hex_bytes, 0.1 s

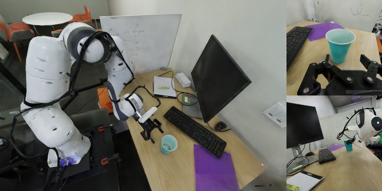R 147 714 290, 68 38 -62, -67 0 -74, 88. Camera 800, 5 74 67, 100 -7 0

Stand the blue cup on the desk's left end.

8057FF8957FE8297FB000
